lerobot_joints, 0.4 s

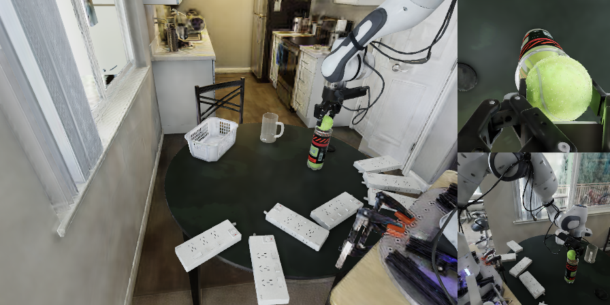R joints -34 44 8 -102 -9 146 -11, 581 -287 247, 0 0 -100, 16 99 0, 64. Camera 56 644 738, 66 -51 -55, -60 -80 1
{"j1.pos": -34.2, "j2.pos": 44.5, "j3.pos": 8.0, "j4.pos": -102.5, "j5.pos": -9.5, "j6.pos": 146.4, "j7.pos": -10.5, "grip.pos": 73}

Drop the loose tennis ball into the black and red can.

{"j1.pos": -35.1, "j2.pos": 43.9, "j3.pos": 8.6, "j4.pos": -101.8, "j5.pos": -10.8, "j6.pos": 145.2, "j7.pos": -11.6, "grip.pos": 27}
